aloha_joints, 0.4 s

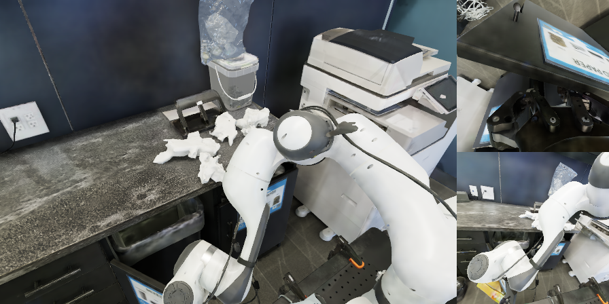R joints 3 68 45 -115 -102 116 152, 382 354 -197, 35 -25 -90, 57 82 0, 41. Camera -33 499 737, 66 -42 -62, -53 -85 1
[0.059, 1.180, 0.780, -2.002, -1.782, 2.028, 2.655, 0.47]

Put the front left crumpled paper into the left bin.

[-0.046, 1.028, 0.853, -2.074, -1.715, 1.957, 2.580, 0.93]
